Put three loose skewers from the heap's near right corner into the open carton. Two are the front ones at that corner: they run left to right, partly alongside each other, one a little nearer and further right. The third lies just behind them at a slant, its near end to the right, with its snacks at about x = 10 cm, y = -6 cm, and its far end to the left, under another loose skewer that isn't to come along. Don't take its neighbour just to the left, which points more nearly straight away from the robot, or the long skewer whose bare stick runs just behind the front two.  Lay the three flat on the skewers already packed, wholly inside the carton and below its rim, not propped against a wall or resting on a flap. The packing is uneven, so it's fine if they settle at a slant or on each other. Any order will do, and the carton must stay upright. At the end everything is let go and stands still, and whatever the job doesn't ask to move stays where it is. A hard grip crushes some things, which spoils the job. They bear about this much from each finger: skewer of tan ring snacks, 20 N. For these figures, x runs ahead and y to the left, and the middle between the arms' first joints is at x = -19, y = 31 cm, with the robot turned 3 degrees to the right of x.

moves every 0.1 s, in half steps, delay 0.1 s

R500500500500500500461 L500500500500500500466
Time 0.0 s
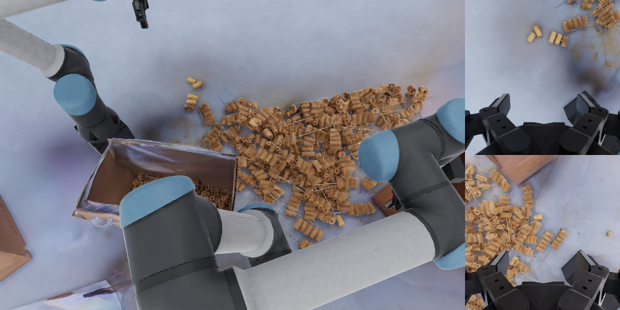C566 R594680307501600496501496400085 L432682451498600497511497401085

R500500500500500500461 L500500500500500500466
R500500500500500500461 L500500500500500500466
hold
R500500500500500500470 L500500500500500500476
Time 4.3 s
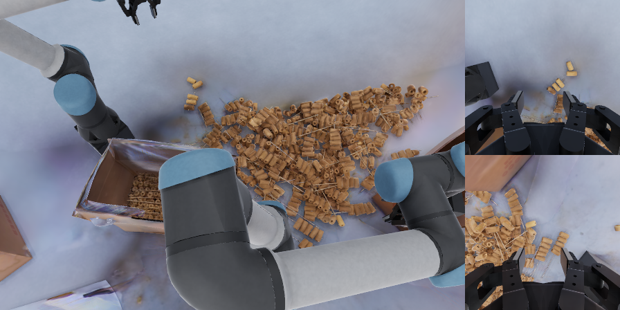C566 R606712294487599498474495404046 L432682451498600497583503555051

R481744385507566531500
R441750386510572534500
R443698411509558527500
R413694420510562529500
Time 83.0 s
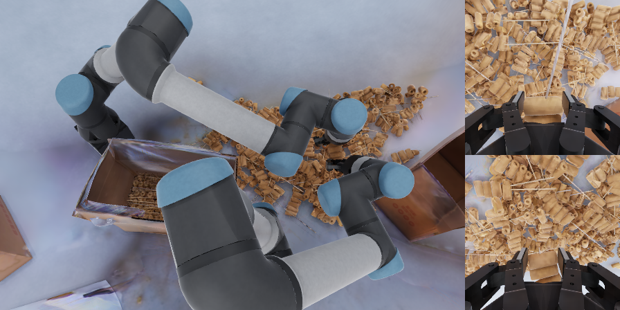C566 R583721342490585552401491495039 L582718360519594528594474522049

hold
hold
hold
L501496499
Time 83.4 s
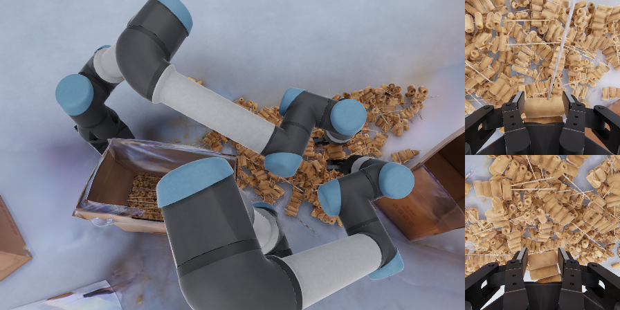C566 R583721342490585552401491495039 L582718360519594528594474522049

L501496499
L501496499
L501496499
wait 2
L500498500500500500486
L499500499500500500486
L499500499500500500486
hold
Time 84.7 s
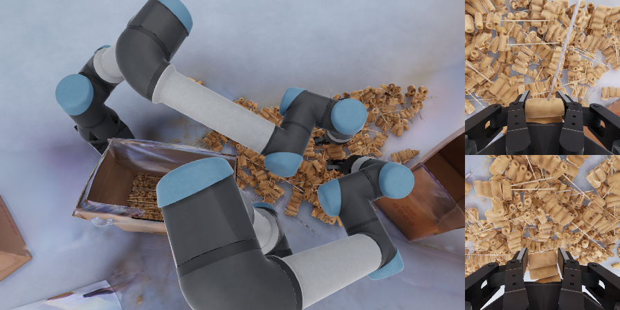C566 R583721342490585552401491495039 L582718360519594528594474522035

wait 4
R500500500500500500540
R500500500500500500540
R500500500500500500540
R500500500500500500540
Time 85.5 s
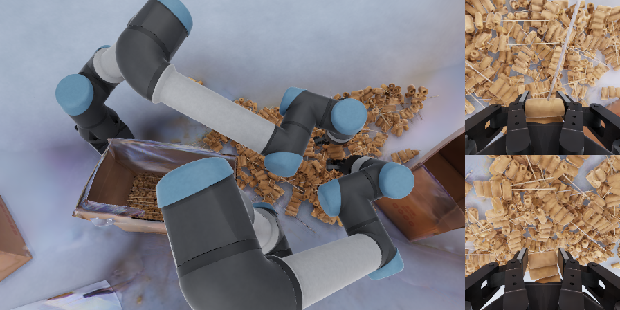C566 R583721342490585552401491495055 L582718360519594528594474522035

R500500500500500500537
R500500500500500500523
R500500500500500500508
R500500500500500500506
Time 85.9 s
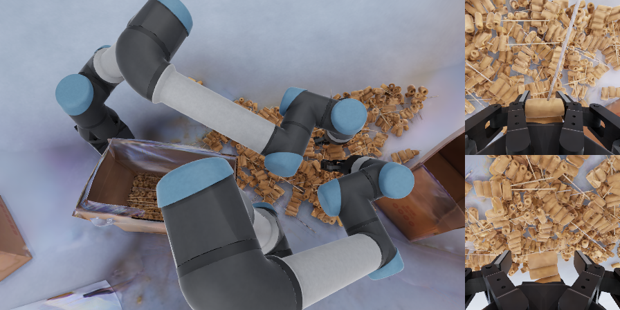C566 R583721342490585552401491495082 L582718360519594528594474522035

hold
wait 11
R502502496499500499500
R508510488494496497500
R517524471492492494500
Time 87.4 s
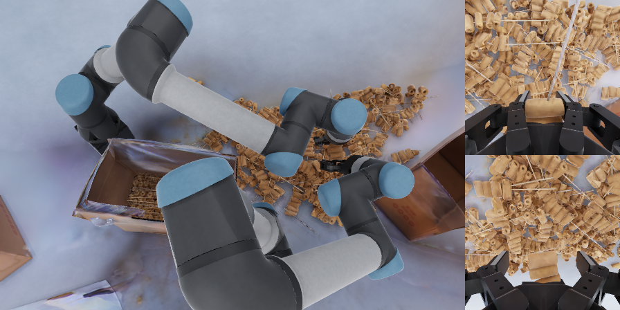C566 R583721342490585551400491495085 L582718360519594528594474522035

R526540452488486492500
R533558429483480491500
R536572410479472489500
R536584391476466489500
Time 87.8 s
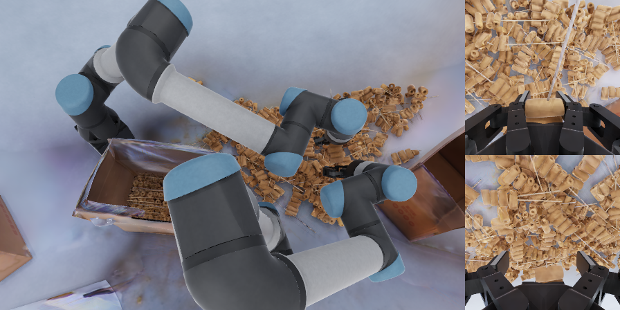C566 R587727334490589545401495488085 L582718360519594528594474522035

R534590377475460490500
R527594364475454493500
R519594355475450496500
R509592350476448500500
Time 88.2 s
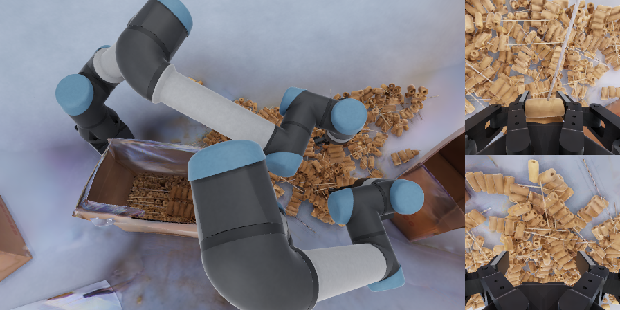C566 R591737321487593535404497473085 L582718360519594528594474522035

R498588350477446505500
R486580355481444509500
R477572363484446512500
R471564374488448514500
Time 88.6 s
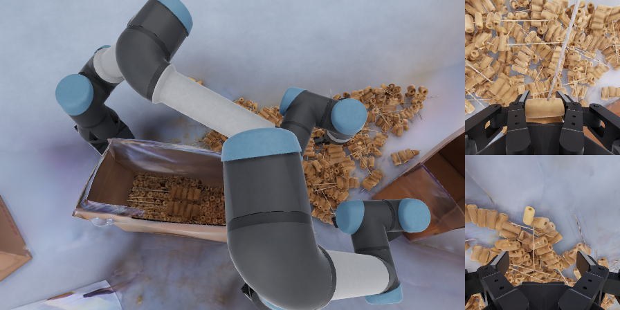C566 R591748301478595521414491450085 L582718360519594528594474522035

R468554388492452515500
R469544404495458515500
R471534424498466513500
R475524444500474511500
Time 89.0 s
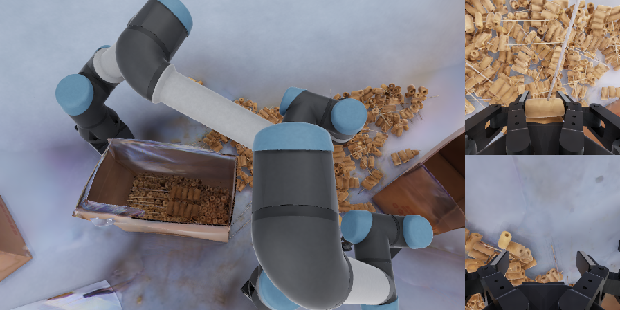C566 R588753290471595514424486437085 L582718360519594528594474522035

R482514465501484507500
R488508481500490506500
R493504490
R495502494
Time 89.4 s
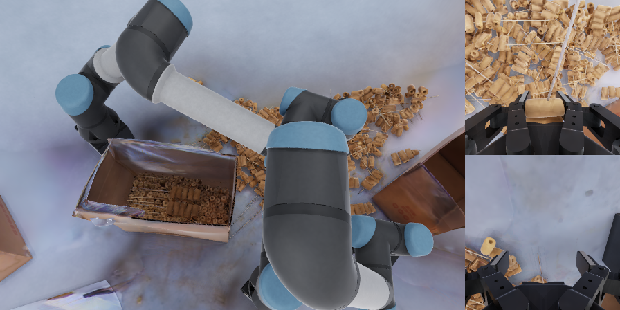C566 R586755286467594512429484432085 L582718360519594528594474522035

R497502497
hold
hold
hold
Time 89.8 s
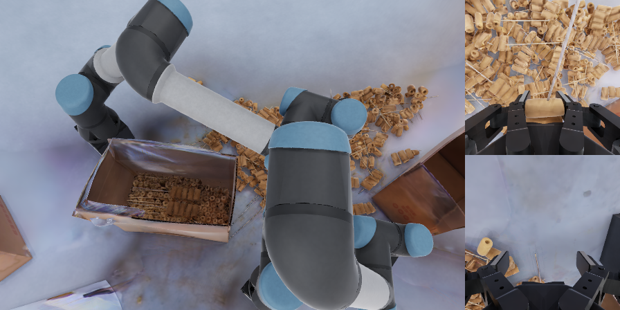C566 R585755285466593511429483431085 L582718360519594528594474522035

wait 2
L497500497
L489494488497498500500
L477486475496492498500
L461474457492488497500
L443462441489482497500
L424452426486476497500
L405442414483470496500
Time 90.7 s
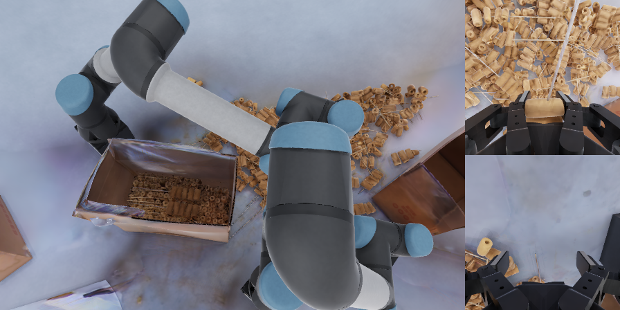C566 R585755285466593511429483431085 L577715355519595526592474528035

L384436403480464496500
L367430397479460498500
L349426392477454499500
L333422392476450500500
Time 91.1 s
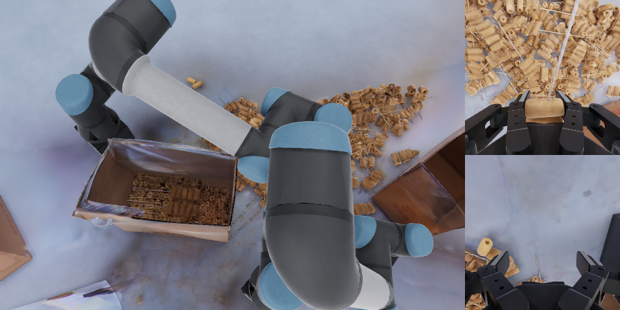C566 R586755285466593511429483431085 L561706341516597520585476546035

L318422393476448503500
L305422400477444505500
L294426406479442506500
L284430416480440508500
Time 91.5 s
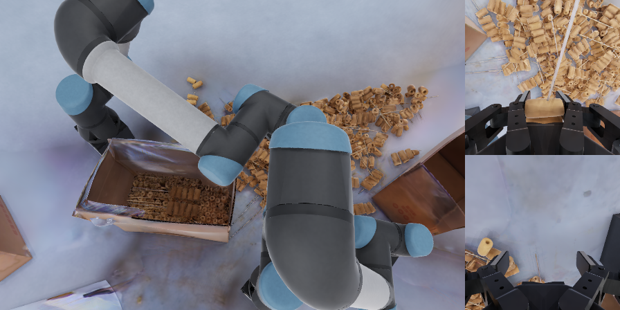C566 R586755285466594511429483431085 L542698330512598514574482564035

L278434427481438509500
L275440438483438511500
L273446451484438512500
L276452464487438512500
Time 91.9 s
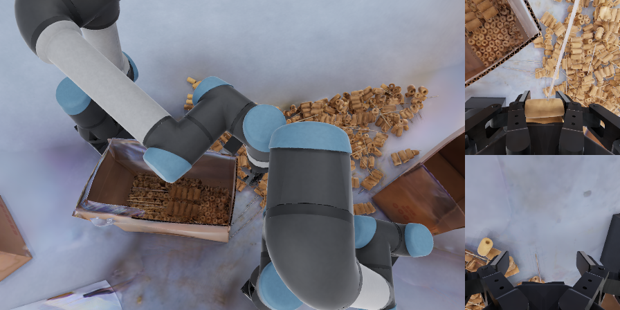C566 R586755285466594511429483431085 L516690321506599509556490582035

L280458477488438514500
L287466487491440514500
L296472497495442515500
L309480505497444514500
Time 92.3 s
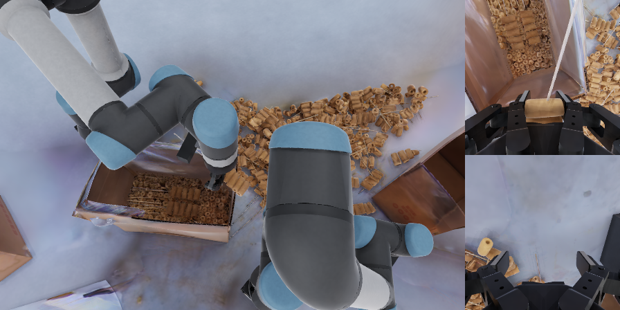C566 R586755285466594511429483431085 L490685318499600504533496594035

L324484512498448515500
L341490516499452514500
L358494519501458513500
L377496520501464513500
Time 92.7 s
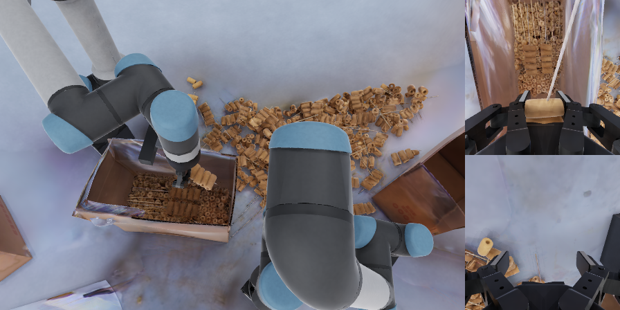C566 R586755285466594511429483431085 L469683319492600502513499599035

L396498520501470510500
L417500516502476509500
L440500514503482506500
L460500510501488504500
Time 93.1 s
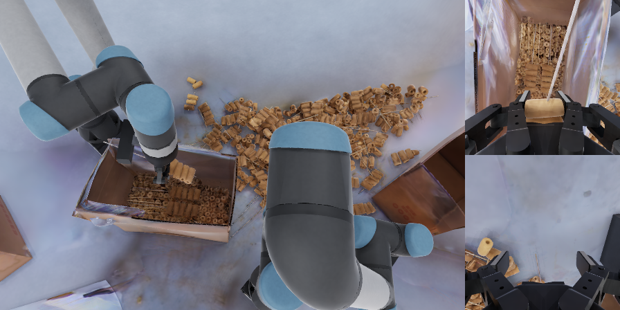C566 R586755285466594511429483431085 L458683321488599502500498600035

L476500506500494503500
L486500505
L491500502
L494502503
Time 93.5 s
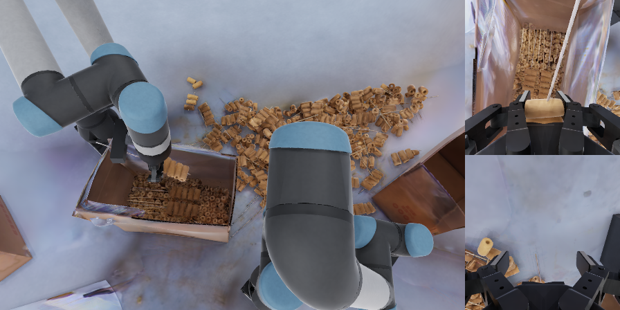C566 R586755285466594511429483431085 L455683322487599501498498600035

L496502501
hold
hold
hold
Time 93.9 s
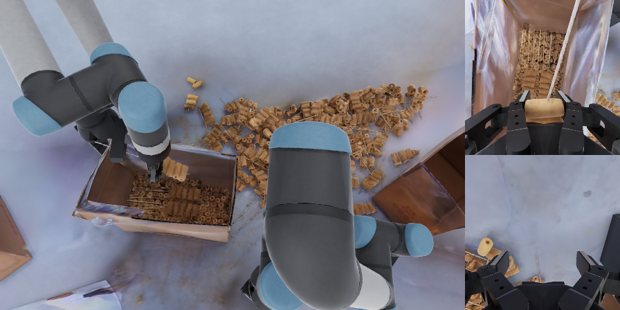C566 R586755285466594511429483431085 L455683322487599501498498600035

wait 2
L503514494
L512558484503500500500
L520618471
L524686464506500503500
L521740467506500503500
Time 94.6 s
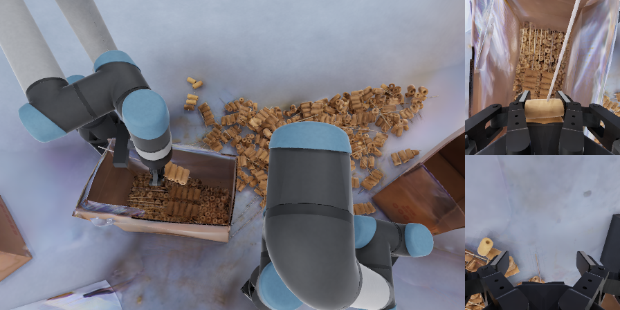C566 R586755285466594511429483431085 L456692320487599502498498600035

L517700477506500503500
L507716490506500503500
L497714506506500503500
L489706515504500504500
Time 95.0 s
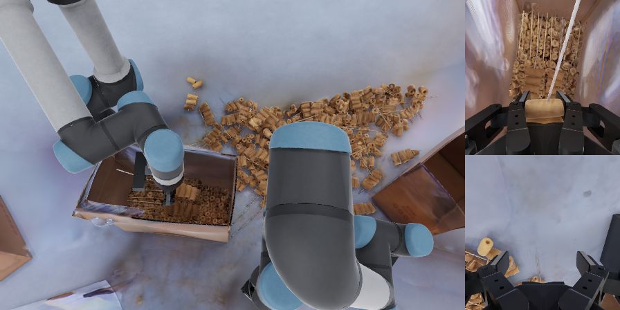C566 R586755285466594511429483431085 L458721317485599504498495600035

L488670519
L489618518
L494570514
L497538508
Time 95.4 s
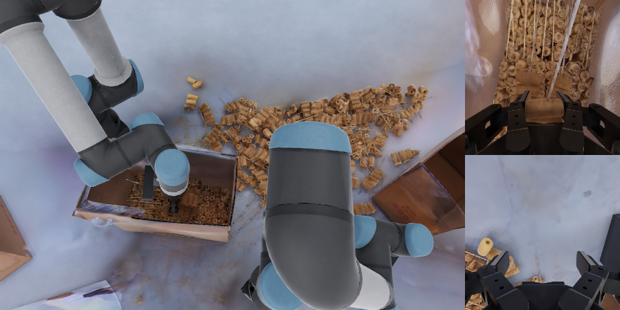C566 R586755285466594511429483431085 L457738319484599505498495600035

L500520506
L501510504
L501506504
L503504503
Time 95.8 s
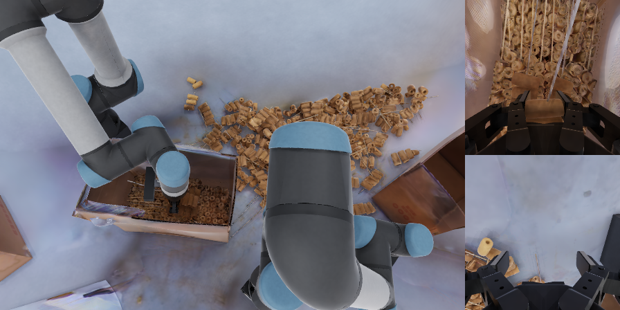C566 R586755285466594511429483431085 L456739319484599505498495600035

hold
hold
hold
hold
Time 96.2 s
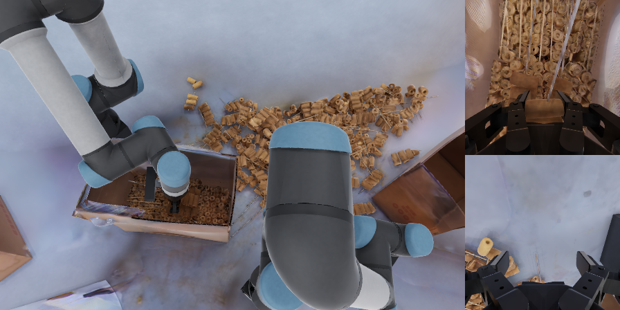C566 R586755285466594511429483431085 L457740319484599505498494600035

hold
L499498499501500499513
L499498499501500499513
L499498499501500499513
L500498497500500500513
